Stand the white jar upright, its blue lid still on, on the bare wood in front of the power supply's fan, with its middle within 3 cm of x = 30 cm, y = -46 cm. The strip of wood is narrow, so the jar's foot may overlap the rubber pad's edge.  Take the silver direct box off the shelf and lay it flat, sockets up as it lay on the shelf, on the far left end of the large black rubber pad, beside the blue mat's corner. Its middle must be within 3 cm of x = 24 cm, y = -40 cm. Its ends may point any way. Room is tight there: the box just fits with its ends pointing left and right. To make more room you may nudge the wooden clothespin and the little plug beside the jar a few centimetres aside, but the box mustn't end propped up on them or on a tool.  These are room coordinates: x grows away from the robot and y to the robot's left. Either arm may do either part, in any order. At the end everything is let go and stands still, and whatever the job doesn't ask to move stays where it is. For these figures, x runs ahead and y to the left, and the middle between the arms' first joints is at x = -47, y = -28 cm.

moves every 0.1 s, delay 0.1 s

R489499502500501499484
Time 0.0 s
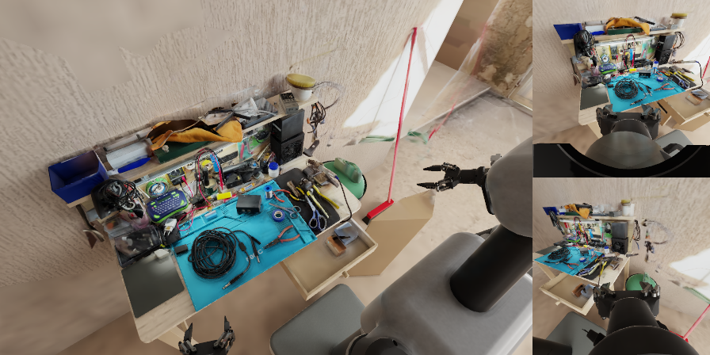C551 R647701415432556546556500583090e723669292 L461704292484560579598499520089e538669176

R478499504499502499484
R455496505498501499489e510488527
R442495508498502498500e516473543
R431497505497501496500
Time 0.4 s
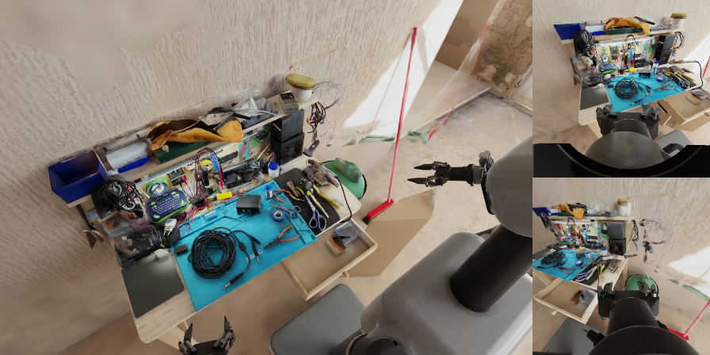C551 R636700418435558550561501579074e725667300 L461704292484560579598499520089e538669176

R428498505497501496500
R426499504497500495500e503460591
R425499504496500495500e491473603
R423499503497500496500
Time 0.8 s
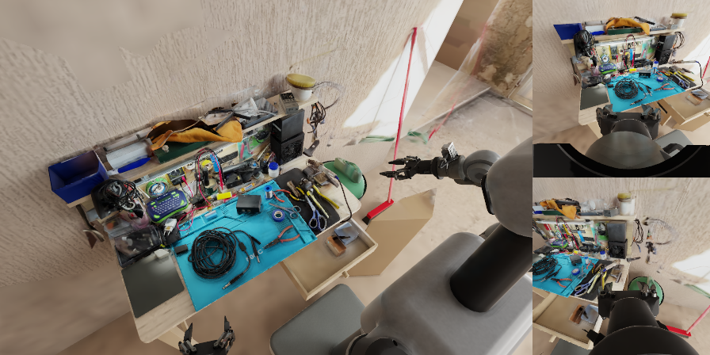C551 R614698423441562552567501574074e729653324 L461704292484560579598499520089e538669176

R422497503497500497500
R421497505497500497500
R421497508498500498500
R421501509497500498500
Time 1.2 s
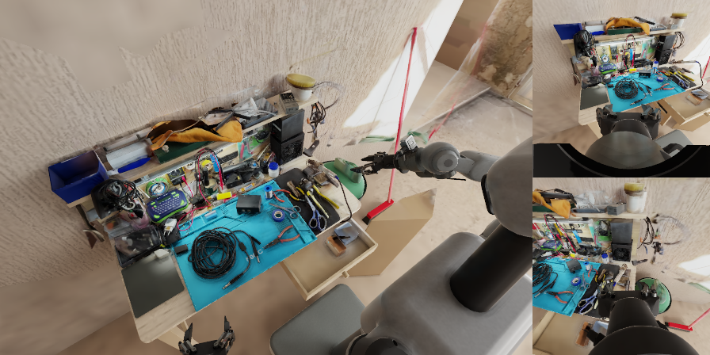C551 R584698427449568552572501569074e711653370 L461704292484560579598499520089e538669176

R424505511496501497500
R426510514496502497500
R428515515496502497500
R433522518496501496500e425489532
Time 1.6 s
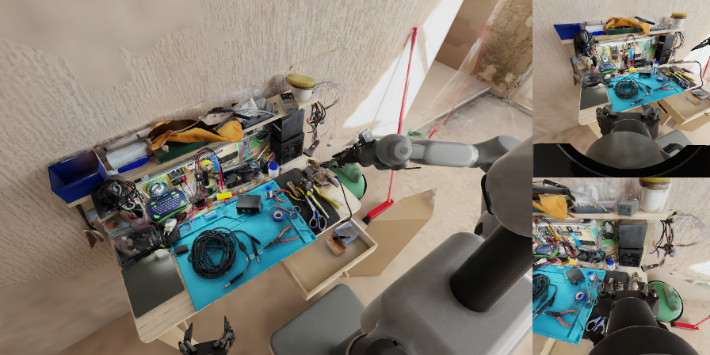C551 R556701434455573551575501566074e680654396 L461704292484560579598499520089e538669176

R436526520495502496500e429486523
R441527524496503496500
R441529524496502496500
R448534523496502496500
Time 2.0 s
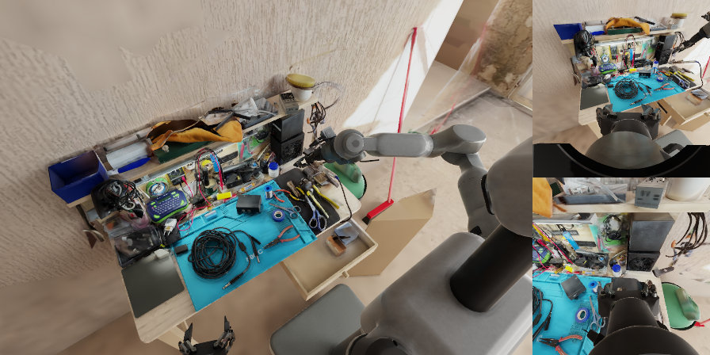C551 R532711444460578548578501563074e653652405 L461704292484560579598499520089e538669176

R454536523497502497500e442496501
R467536520e458495499
R479531519
R488523514
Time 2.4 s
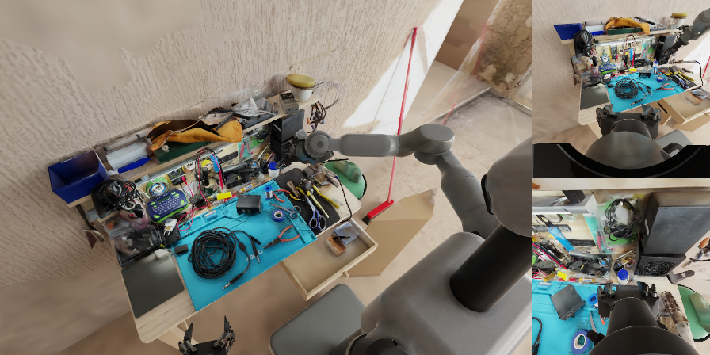C551 R516725452463581546579501561074e633652406 L461704292484560579598499520089e538669176

R493518508
R497509504e492494499
R499503501e496491500
R500498502
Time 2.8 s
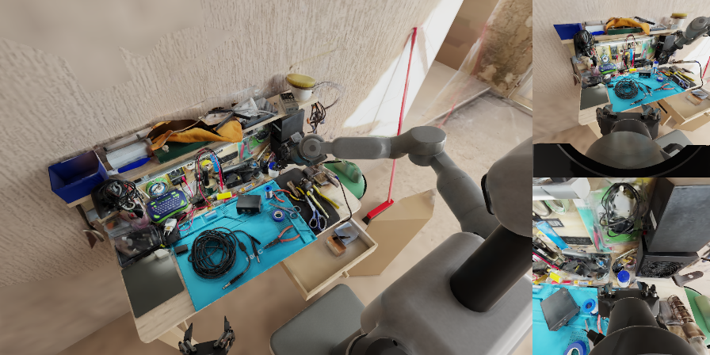C551 R514731455464581545579501561074e629653405 L461704292484560579598499520089e538669176

R499498501
hold
hold
R498509502
R496519504
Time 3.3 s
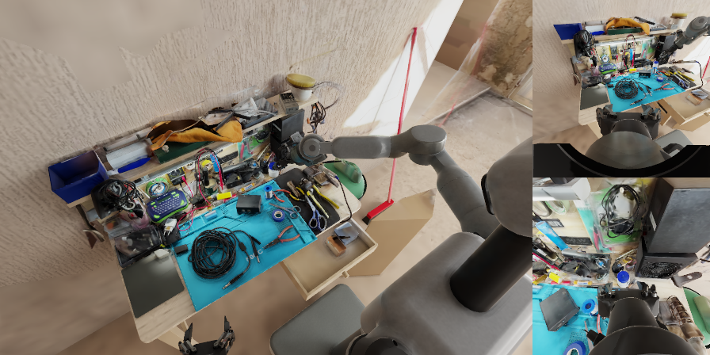C551 R513731456464581546579501561074e628652405 L461704292484560579598499520089e538669176

R494530508
R491534512e479506496
R491529512e479503496
R493521511
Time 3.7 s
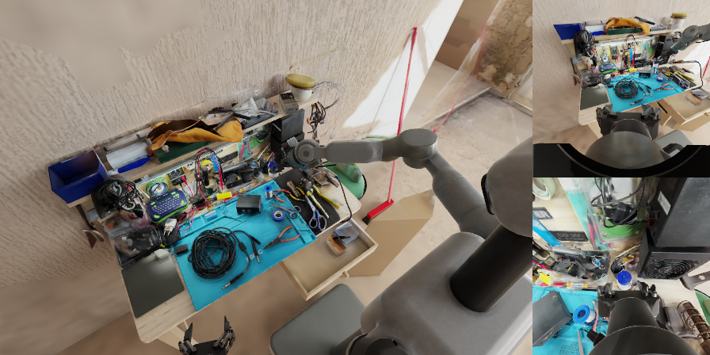C551 R510740459463581545579502561074e624655404 L461704292484560579598499520089e538669176

R494514508
R496513505
R498508502
R500504500e496497499
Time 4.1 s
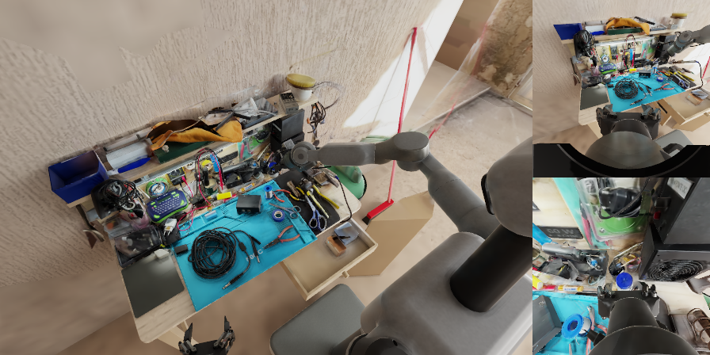C551 R508747463464581546579501561074e618657403 L461704292484560579598499520089e538669176

Re497496500
hold
hold
hold
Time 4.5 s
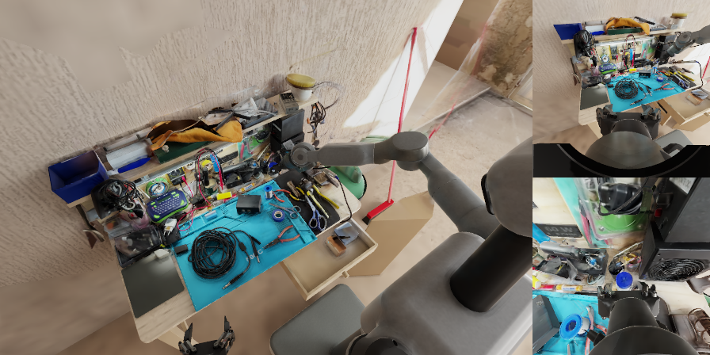C551 R508748463464581546579501561074e618656403 L461704292484560579598499520089e538669176

hold
R499500500500500500462
R499500500500500500462
R500500500500500500473
R501500500500500500487
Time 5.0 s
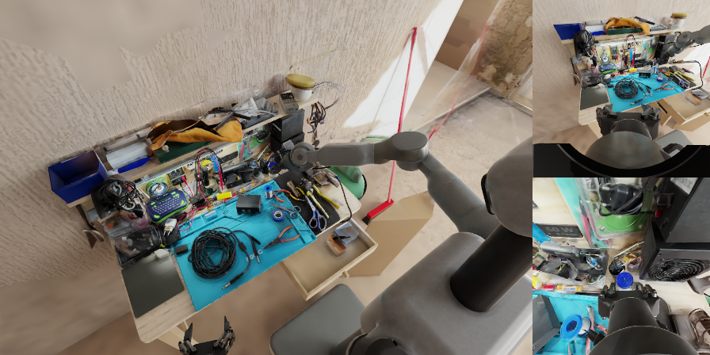C551 R508748462464581546579501561049e617656403 L461704292484560579598499520089e538669176

R500500500500500500487
R500500500500500500487
R502495498
R505490497
R507483497e507483502
R508480498e509480503
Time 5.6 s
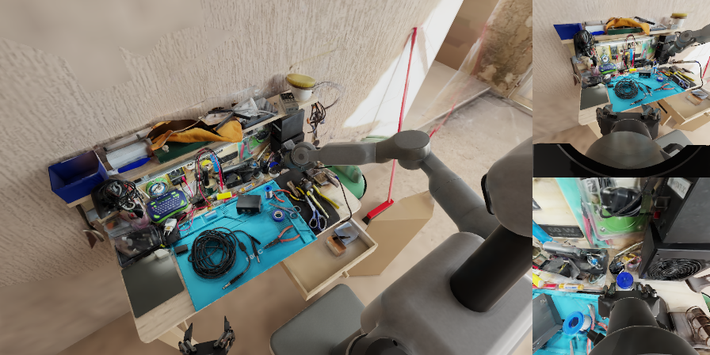C551 R509746462464581546579501561049e619655403 L461704292484560579598499520089e538669176

R514481505
R519485509
R531493518
R539497524
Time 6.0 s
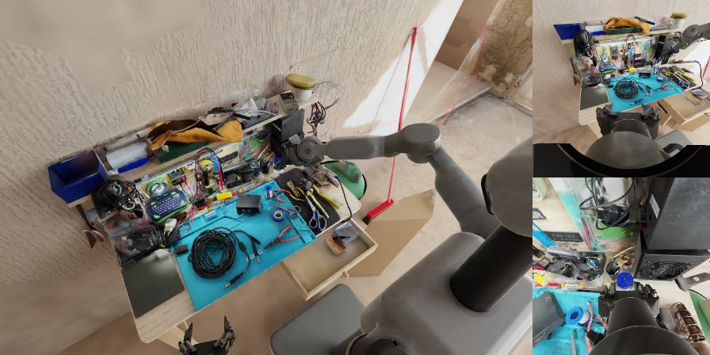C551 R514739463464581545579501561049e625649405 L461704292484560579598499520089e538669176

R543500528e528489503
R540501527e524488502
R528505522
R519511517
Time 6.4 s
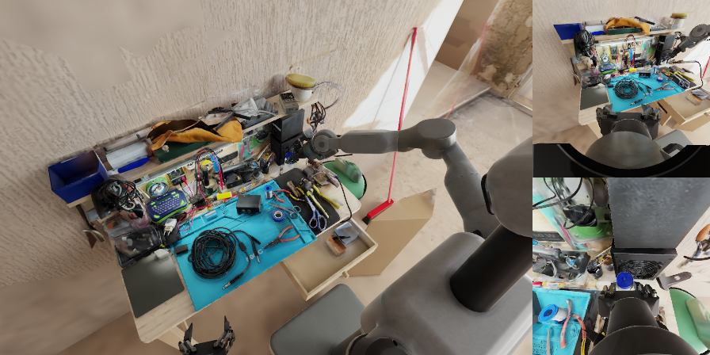C551 R529740472464581545579501561049e635646406 L461704292484560579598499520089e538669176

R510513511
R507513508
R503507505e495498500
R501503502e495495499
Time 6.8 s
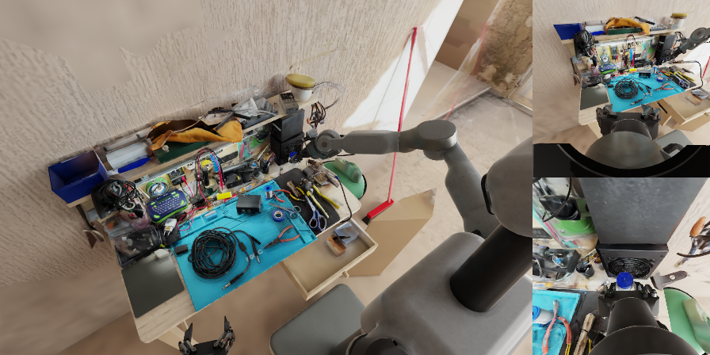C551 R533744476464581546579501561049e636647406 L461704292484560579598499520089e538669176

R499498501
R498497501
hold
hold
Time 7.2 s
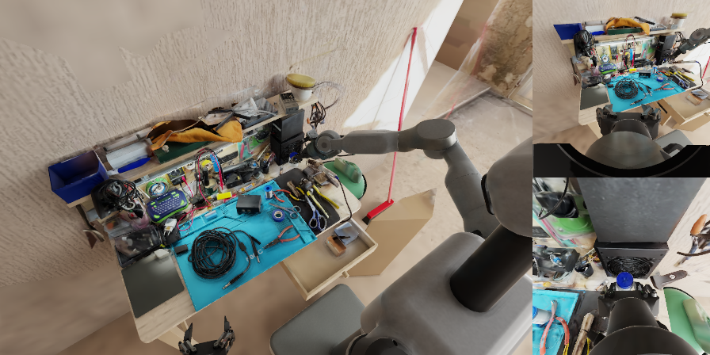C551 R533745476464581546579501561049e636646406 L461704292484560579598499520089e538669176

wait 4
R502504502
R504509505
R504511504
R503510501
R500505499e495497499
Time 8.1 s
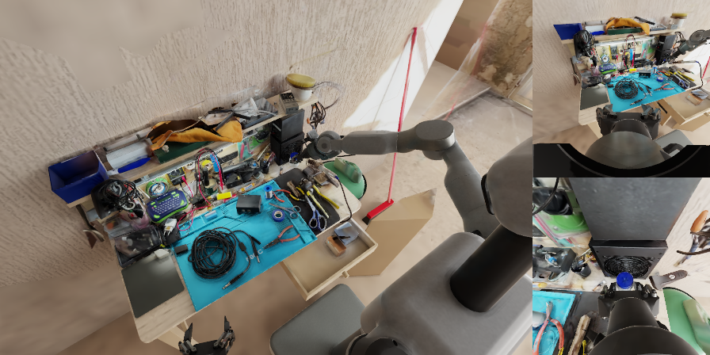C551 R534747478464581546579501561049e635647406 L461704292484560579598499520089e538669176

R500502499e495495499
hold
hold
hold
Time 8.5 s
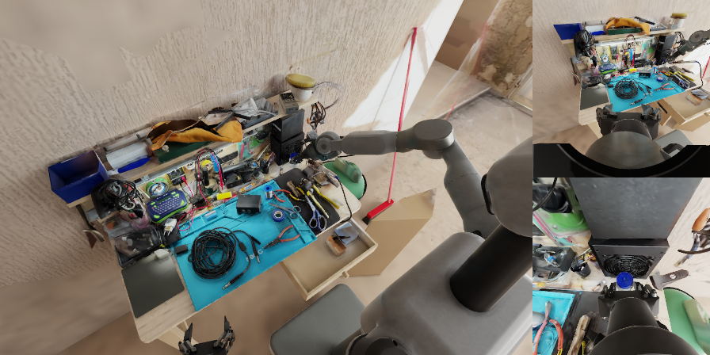C551 R534747478464581546579501561049e634646406 L461704292484560579598499520089e538669176

hold
R501501500499500499518
R501501500499500499518
R500500500500500500514
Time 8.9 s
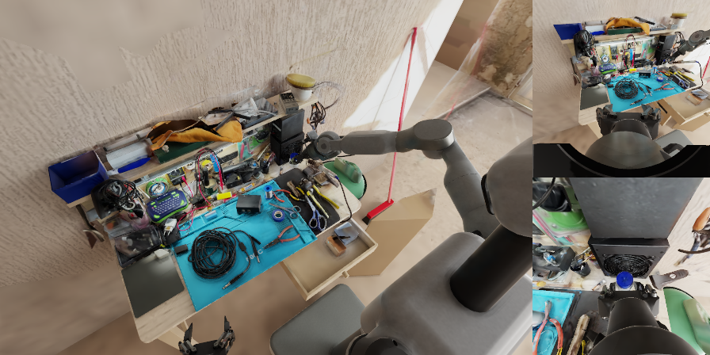C551 R534748478465582545579500561057e634646406 L461704292484560579598499520089e538669176

hold
hold
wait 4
R503492496
R506484492
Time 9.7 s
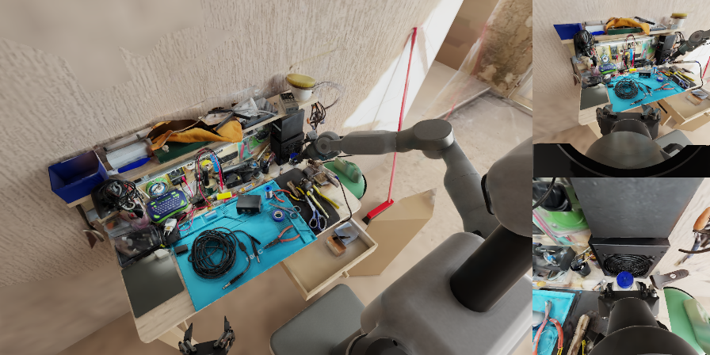C551 R534748477465582545579500561066e635645406 L461704292484560579598499520089e538669176

R509474487
R512468485
R509462486500502501500
R506459487501503501500e515474495
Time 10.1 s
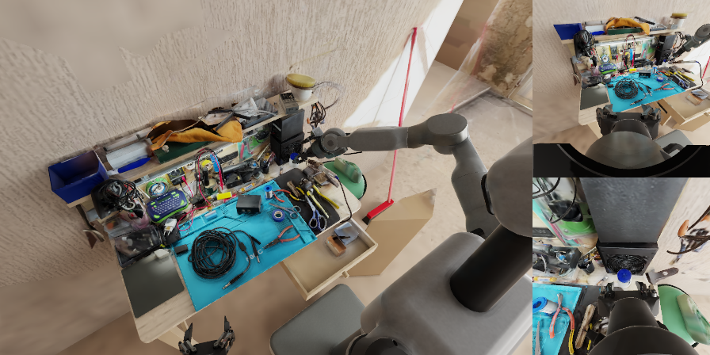C551 R538738472465582546580500560066e641639405 L461704292484560579598499520089e538669176

R499449489502505502500e508471494
R496440491503507502500
R492434492504508502500
R490433491504508502500
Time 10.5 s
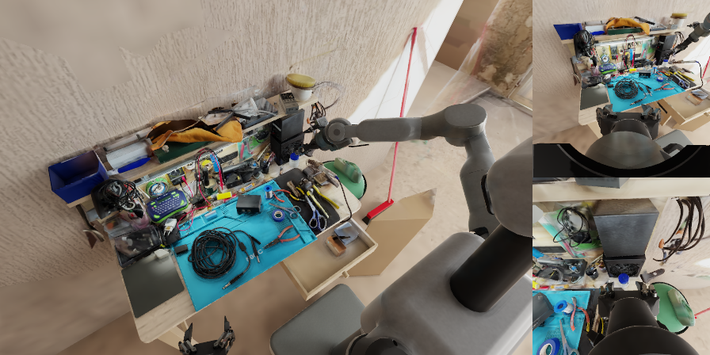C551 R540721468468581549584500554066e645630404 L461704292484560579598499520089e538669176

R488433490504508502500
R488433491504508503500
R488433490504508503500e491485495
R489433490504509502500e488489496
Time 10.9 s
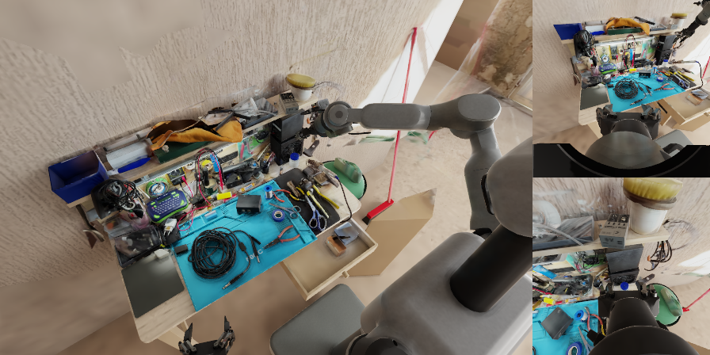C551 R538696465474578557591500542066e643620400 L461704292484560579598499520089e538669176

R487436490503508503500
R487437492504508503500
R487445500504507502500
R485453505503504501500e476493495
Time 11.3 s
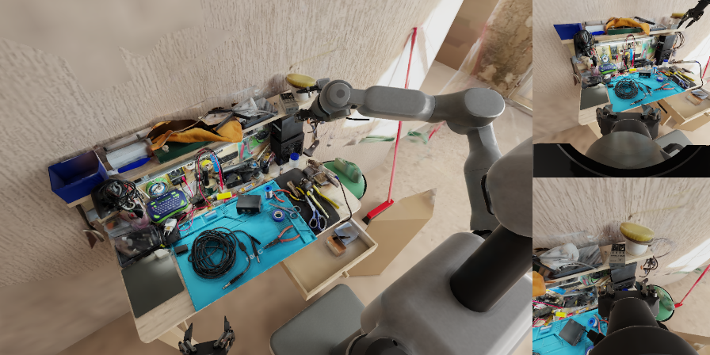C551 R534668462481574564596501528066e637613398 L461704292484560579598499520089e538669176

R485467513e476501498
R482479518
R486489516
R490492511
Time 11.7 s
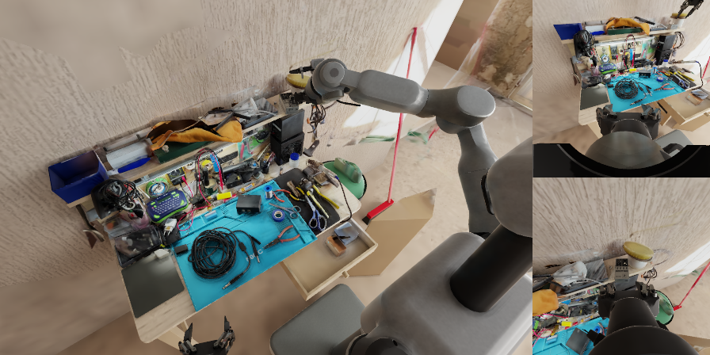C551 R530656467482573566597500526066e629612396 L461704292484560579598499520089e538669176

R494496505
R497498502e495505502
Re497506502
R499502499
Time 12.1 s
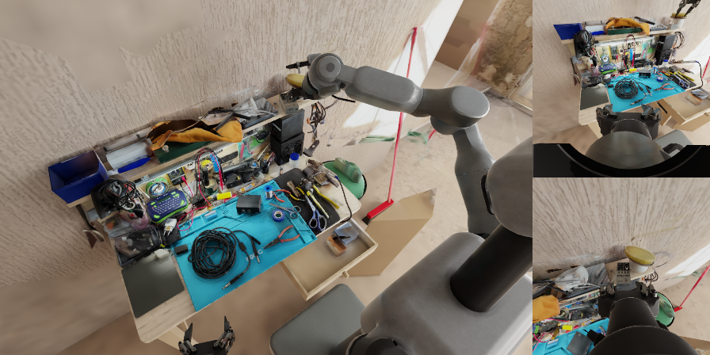C551 R527654470482573566597501526066e626612396 L461704292484560579598499520089e538669176

hold
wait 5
R497506508500501500500
R495513515500502500500
R494522521
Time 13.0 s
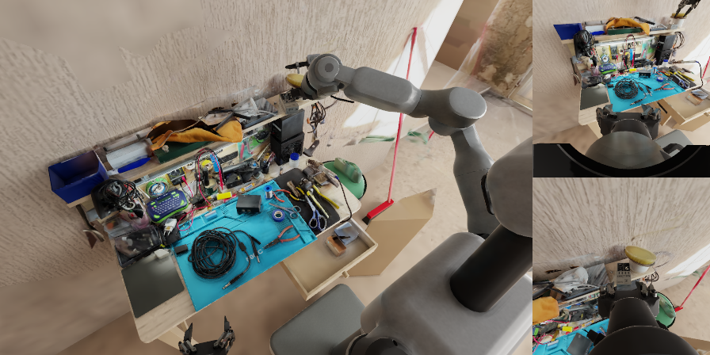C551 R527655472482573566597501524066e624614396 L461704292484560579598499520089e538669176

R493527524500502500500
R495525521
R495521515e489518505
R496514511e492516504
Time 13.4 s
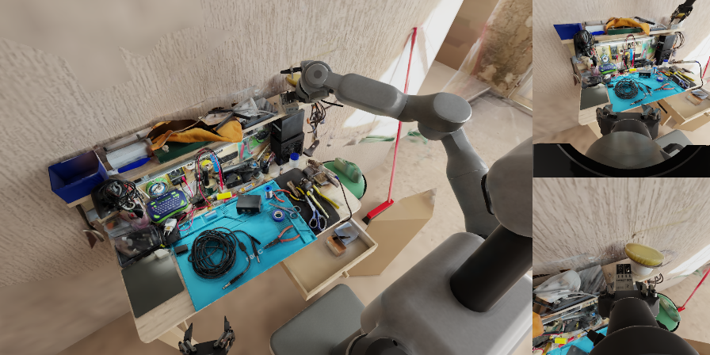C551 R524664481484572567597501522066e620619397 L461704292484560579598499520089e538669176

R496513508
R497507504
R499502501
hold
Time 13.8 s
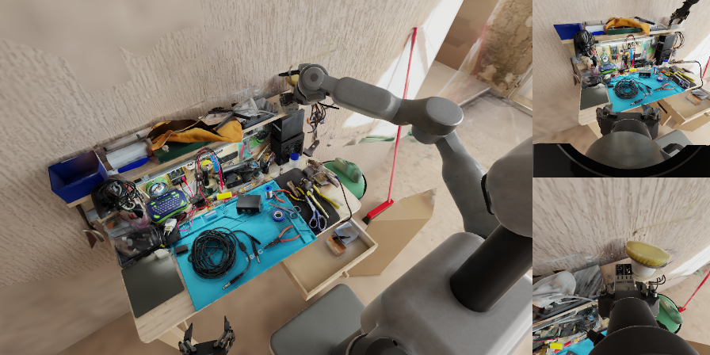C551 R524668484484573567598501522066e618623398 L461704292484560579598499520089e538669176

hold
R499499500500499500472
R499499500500499500472
R500499500500500500481
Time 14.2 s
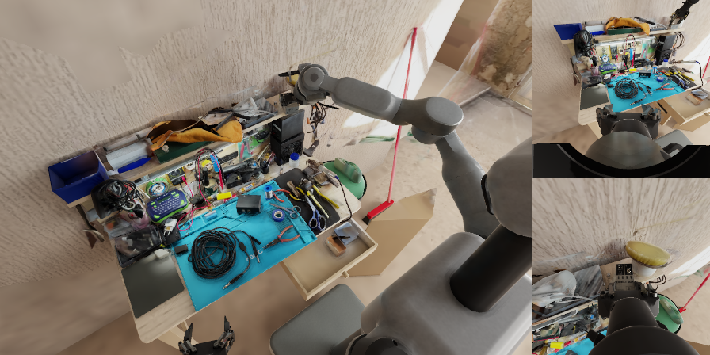C551 R523668484484573567597501523055e618623398 L461704292484560579598499520089e538669176

R500500500500500500486
R500500500500500500486
R500500500500500500486
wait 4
R502493494
R504486488
R505485477500498500490
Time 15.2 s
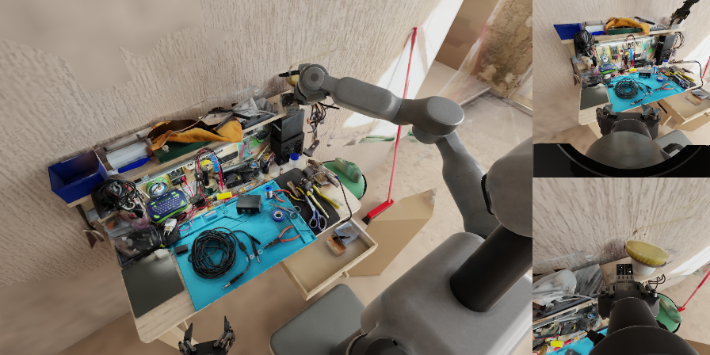C551 R524667482484573566597500523053e619622398 L461704292484560579598499520089e538669176

R506488470500495501490
R509493459500491501490
R513496452500489501490
R510505458500484501490
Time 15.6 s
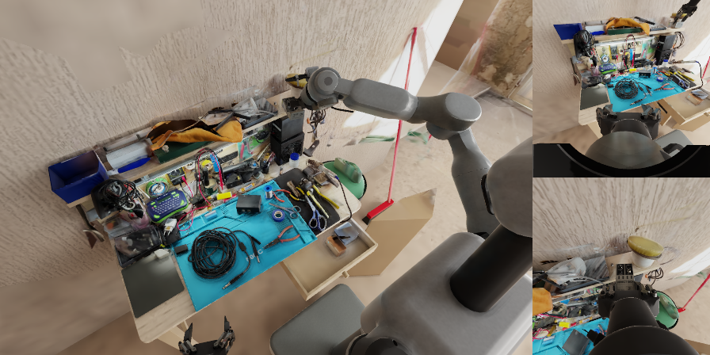C551 R527665468478573564595501531053e630620400 L461704292484560579598499520089e538669176

R508513468501481500490
R508527482500477500490
R504537489500473500490
R507545498499473500490
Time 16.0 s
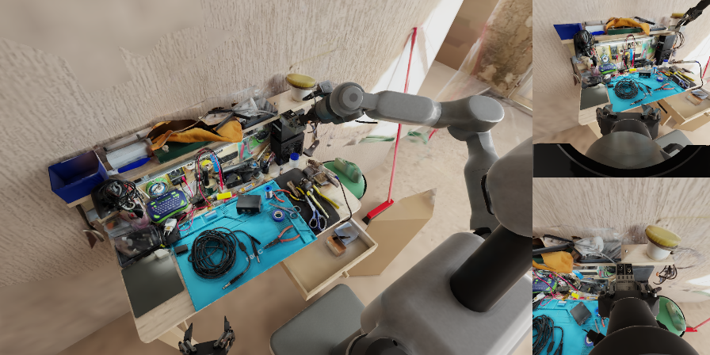C551 R527672455458573555580500560053e647623401 L461704292484560579598499520089e538669176

R505547500499473500490e534496493
R507547503499474499490
R506544504501472499490
R506545506500472499490
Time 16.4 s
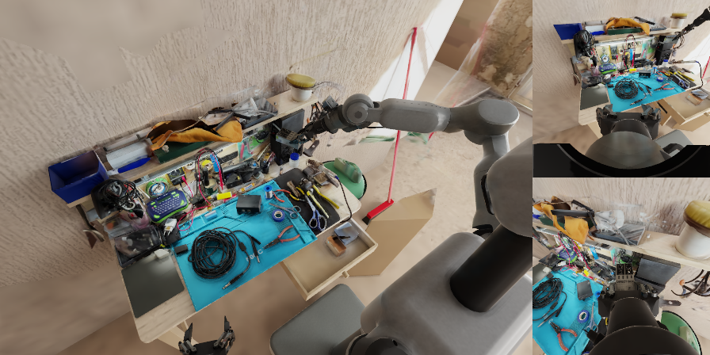C551 R526688452441573535552502585053e658625401 L461704292484560579598499520089e538669176

R505549504499473499490e491503503
R503550504499473500490e478501505
R503548504501472498490
R501546504501474498490
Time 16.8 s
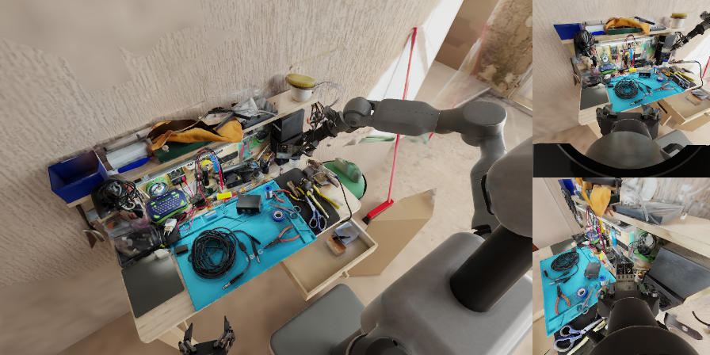C551 R527708452431572503506501600053e654629402 L461704292484560579598499520089e538669176

R498546503500476499490
R497544503500482499490
R497544504500488499490
R496540502500493500490
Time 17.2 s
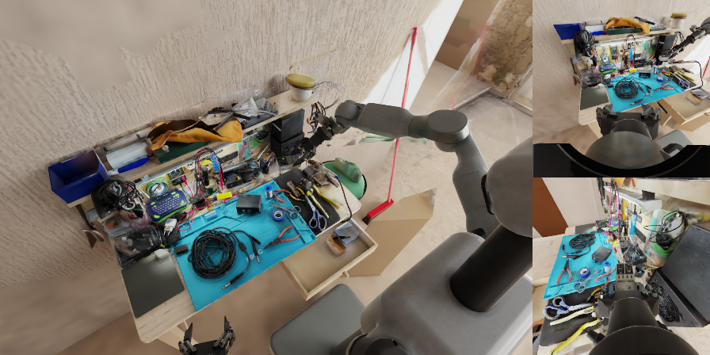C551 R528725453434573482474501597053e639639405 L461704292484560579598499520089e538669176

R496540503
R497529501
R497519500
R497506501
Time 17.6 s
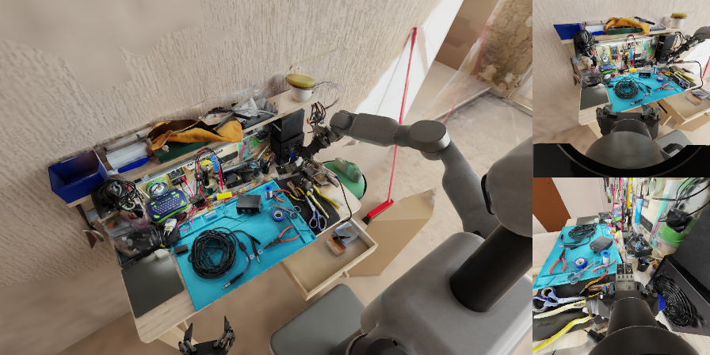C551 R527738454435573479470501595053e633647406 L461704292484560579598499520089e538669176

R497500500
R497497500
R497497500
R497497500
R497497500
R498498500
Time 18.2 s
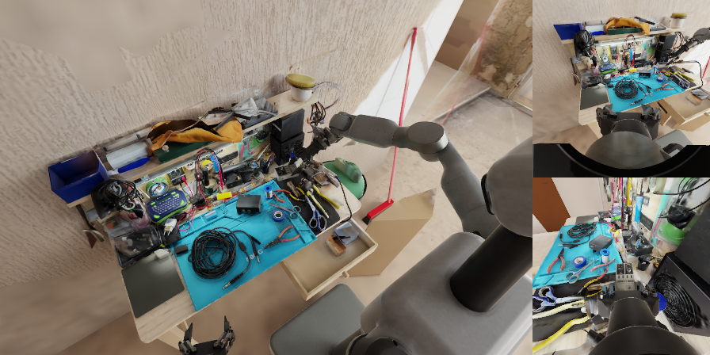C551 R527740454435573479470501595053e632649406 L461704292484560579598499520089e538669176

hold
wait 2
R500505500
R500511501
R501516500
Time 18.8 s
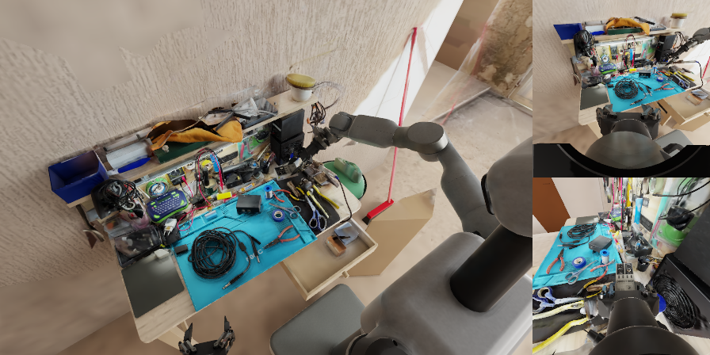C551 R526741454434573479470500595053e631649406 L461704292484560579598499520089e538669176

R501518499
R501514499
R501510499
R501507500
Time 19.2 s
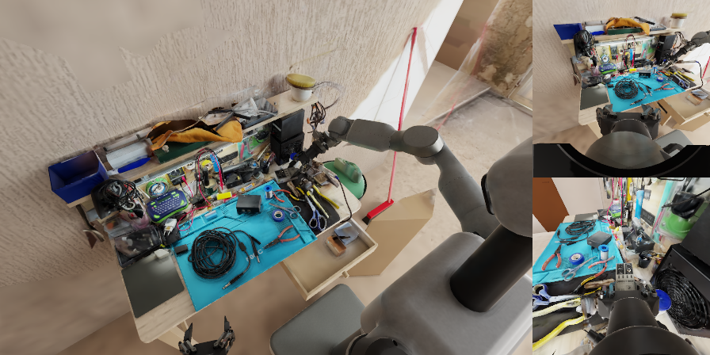C551 R527746454435573479470501595053e630653406 L461704292484560579598499520089e538669176

R501507500
R501505499
R501503499
hold
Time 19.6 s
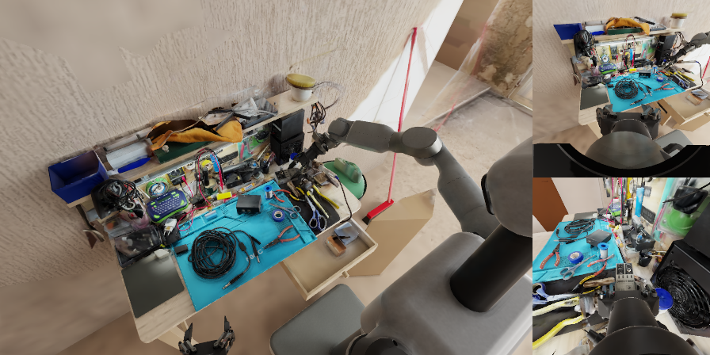C551 R527748454435573479470500595053e630654406 L461704292484560579598499520089e538669176

hold
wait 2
R501501499499500499514
R501501499500500499509
R500501501500500500506
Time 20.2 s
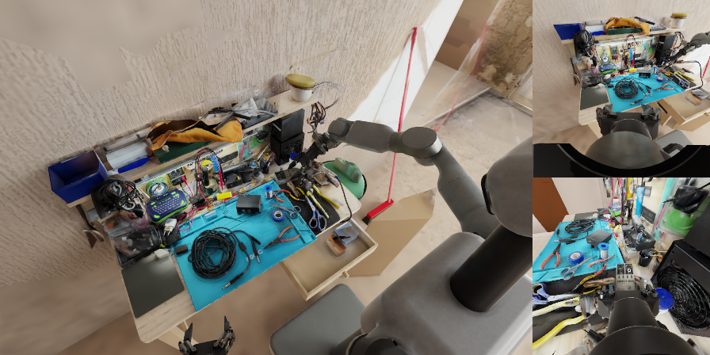C551 R527748454435573479470501595054e630654406 L461704292484560579598499520089e538669176

hold
R502501501
hold
hold
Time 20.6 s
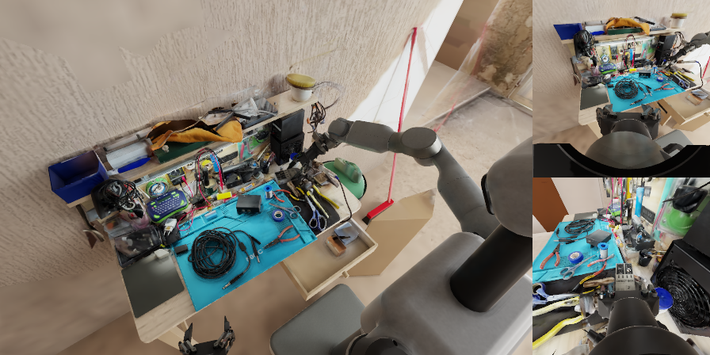C551 R527748454435573479470501595061e629654405 L461704292484560579598499520089e538669176

hold
R500490500
R500479500
R505468501
R510464503
R521459507
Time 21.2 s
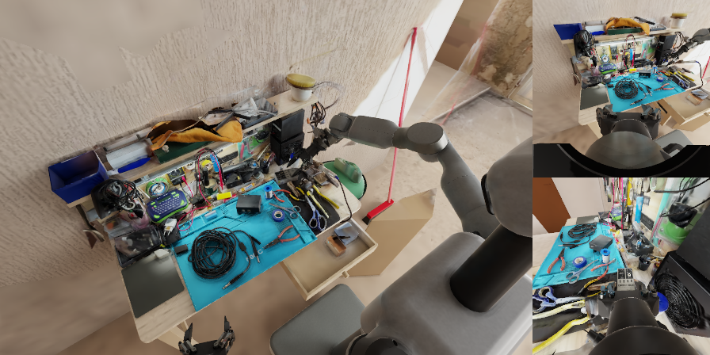C551 R527739454435573478470501595061e633648406 L461704292484560579598499520089e538669176

R529456510
R531459512
R527465511
R519476507
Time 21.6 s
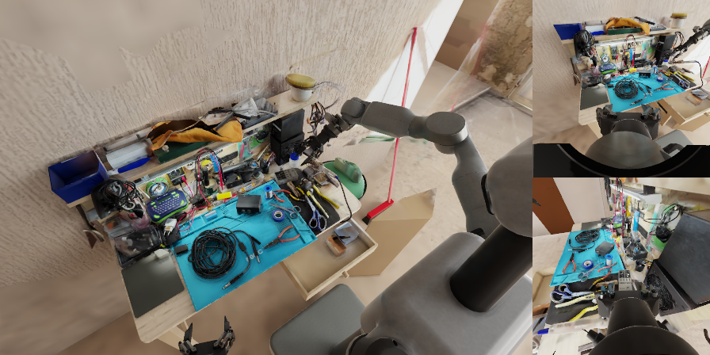C551 R537723457435573478470501595061e642639406 L461704292484560579598499520089e538669176

R513485505
R507494502
R503498501
hold
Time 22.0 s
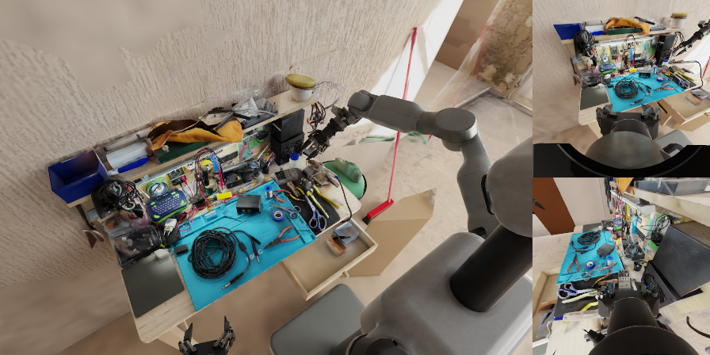C551 R541717458434572479470501595061e645636405 L461704292484560579598499520089e538669176

hold
hold
hold
hold
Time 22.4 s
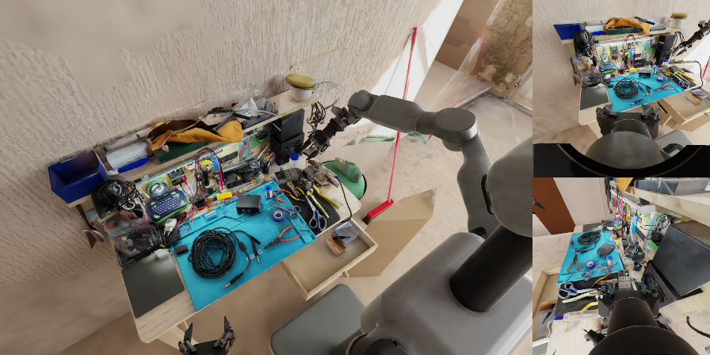C551 R542718458435573479470501595061e645636405 L461704292484560579598499520089e538669176

hold
hold
hold
hold
